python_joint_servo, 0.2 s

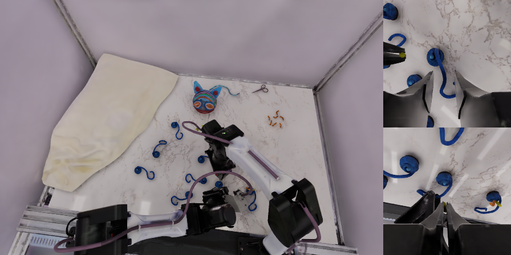R joints 32 107 82 -69 -1 14, 240 -133 83, -6 0 -100, 33 -94 -2, 4. L joints -78 114 67 1 -31 2, 181 -130 39, 62 -47 -63, -78 -50 -39, 30. Camera 54 -30 864, 44 2 -90, 6 -100 1
right.servo_j([0.558, 1.861, 1.427, -1.200, -0.025, 0.240])
right.gripper.move(0.004)
left.servo_j([-1.365, 1.997, 1.170, 0.018, -0.535, 0.041])
left.gripper.move(0.030)

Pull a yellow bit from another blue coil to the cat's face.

right.servo_j([0.530, 1.873, 1.488, -1.167, -0.018, 0.350])
right.gripper.move(0.000)
left.servo_j([-1.376, 1.973, 1.210, -0.057, -0.537, 0.025])
left.gripper.move(0.031)
